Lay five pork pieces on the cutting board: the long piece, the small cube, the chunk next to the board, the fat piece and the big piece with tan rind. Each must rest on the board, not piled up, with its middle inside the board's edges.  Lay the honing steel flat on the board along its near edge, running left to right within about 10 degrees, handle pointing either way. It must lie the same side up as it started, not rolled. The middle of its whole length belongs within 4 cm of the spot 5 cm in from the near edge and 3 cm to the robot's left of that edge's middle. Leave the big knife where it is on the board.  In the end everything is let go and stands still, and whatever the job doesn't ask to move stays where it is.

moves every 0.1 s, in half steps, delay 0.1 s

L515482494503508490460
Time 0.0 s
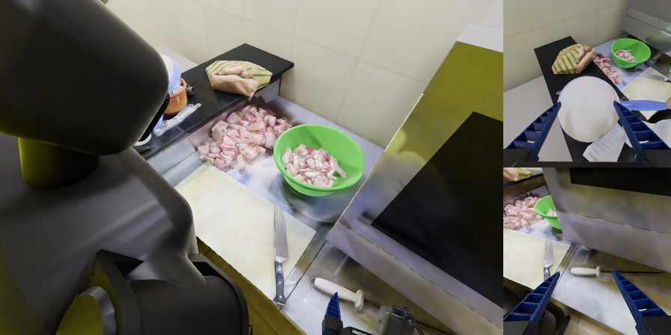C551 R559640270526558577595499469102e480597190 L406587440574562525531500405102e343568365

L533466488508516481460
L554442479512524466471
L568424474512530456490e508506514
L577414472513534450500e514502522
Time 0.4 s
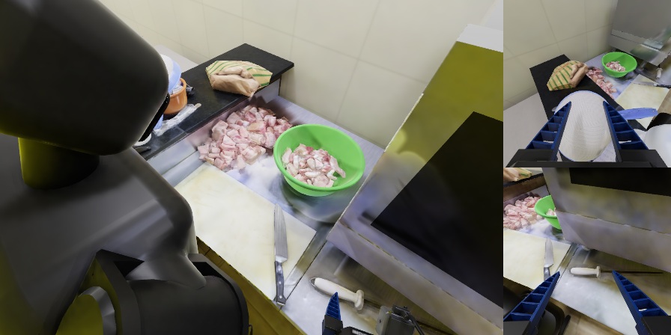C551 R559640270526558577595499469102e480597190 L413580437585550518520502402061e343570366

L580414470513534450500
L582412469512534449500
L582410466510536447500
L586416458515536454500
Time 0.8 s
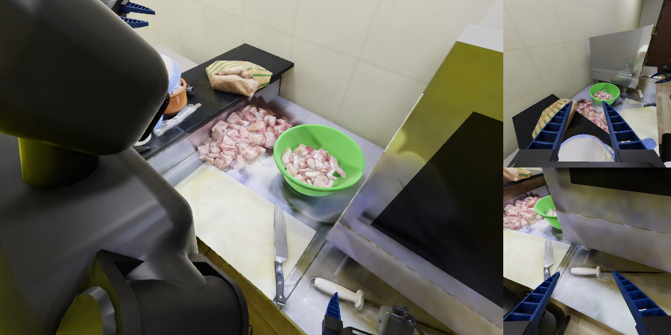C551 R559640270526558577595499469102e480597190 L432558430599509495494510401059e349572373

L590420447520534460500
L593428430531534474500
L592440419541532484500
L587452410552526499500
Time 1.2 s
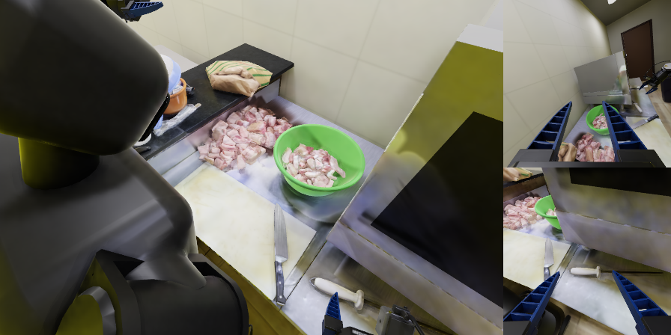C551 R559640270526558577595499469102e480597190 L450544418595488470475532409059e358571382

L582468406557522510500e538442521
L574480405562516516500
L570490410562512519500
L570498410563508520500
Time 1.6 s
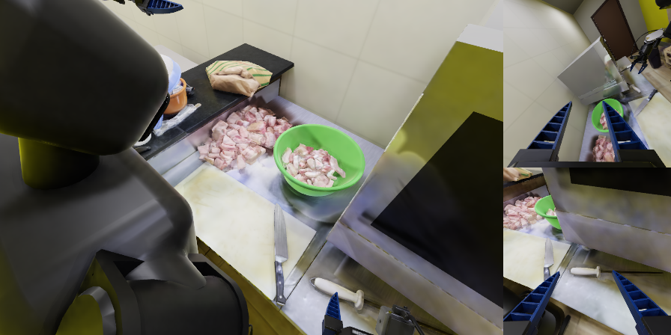C551 R559640270526558577595499469102e480597190 L467539400589512457459562433059e367561387

L572502409563504520500
L573514408561500522500
L576522408560496520500
L577538412560488520500
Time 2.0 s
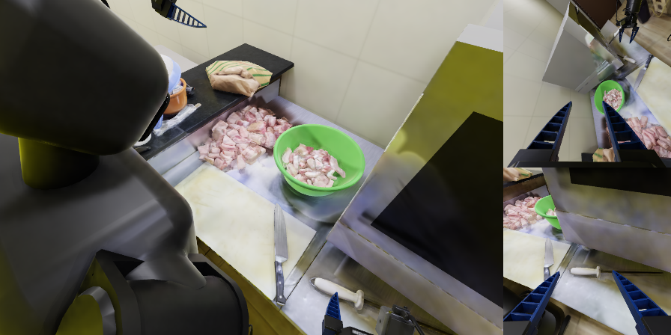C551 R559640270526558577595499469102e480597190 L480542385585541467448575460059e374554389

L576550418560482520500
L566578435555482526500
L556600451550482533500
L534618479537486532500
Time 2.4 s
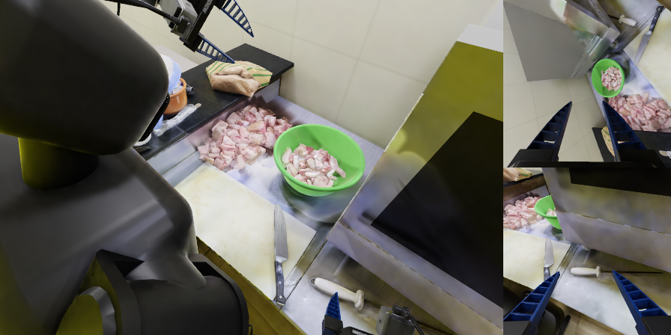C551 R559640270526558577595499469102e480597190 L497557371576565504436575485059e393546391

L519626498527488532500
L501630524515486534500e545498496
L493628530508490531500e527504500
L487626542506490531500
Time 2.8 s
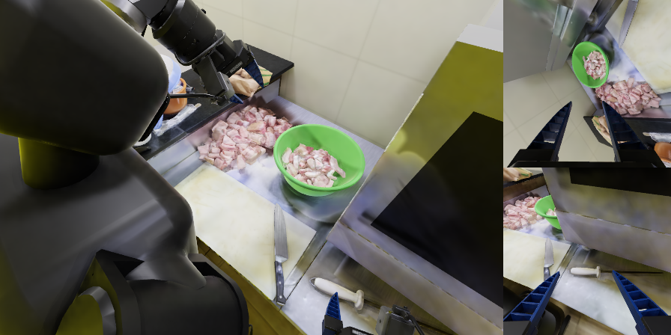C551 R559640270526558577595499469102e480597190 L500583372557579523421561489059e408544391

L484630542501490532500
L484630545501488532500
L482630543503490530500
L481630542503490530500e540528500
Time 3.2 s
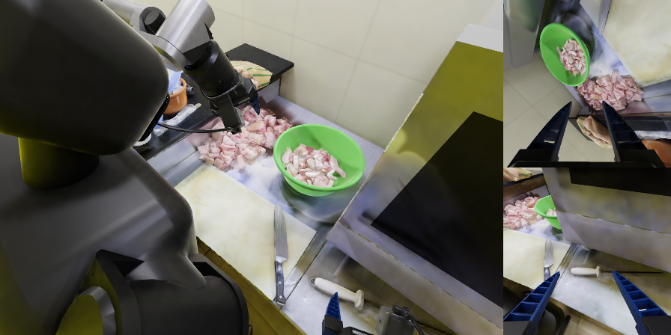C551 R559640270526558577595499469102e480597190 L497609381537588529411543484059e415550392

L481630544501488532500e545528496
L484626545503488530500
L482628543503490530500
L481630542502490529500
